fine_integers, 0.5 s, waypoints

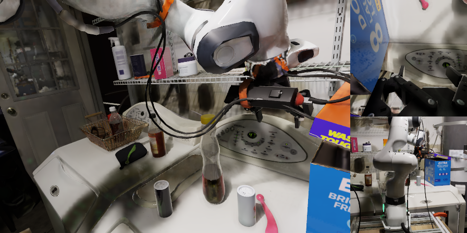R 710 -263 206, 45 6 -89, -11 99 2, 89. Camera 202 -486 412, 58 76 -29, 76 -64 -13
70984,-26309,20631,-1421,26713,557,8873

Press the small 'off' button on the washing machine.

76330,-26339,15300,-1030,26910,251,8873
